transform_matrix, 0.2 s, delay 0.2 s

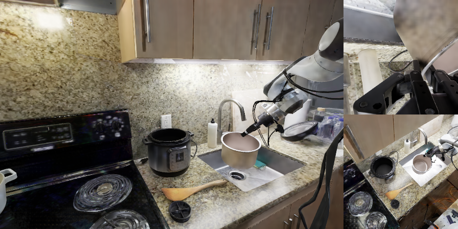R 637 -337 324, 50 52 -70, -49 83 27, 14. Camera 3 423 675, 88 -42 -24, -43 -90 -2
matrix: -0.717 -0.488 0.498 0.637 -0.205 0.830 0.518 -0.337 -0.666 0.270 -0.695 0.324; gripper: 0.014

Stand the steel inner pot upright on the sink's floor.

matrix: -0.750 -0.499 0.435 0.629 -0.222 0.809 0.544 -0.351 -0.623 0.311 -0.717 0.261; gripper: 0.000
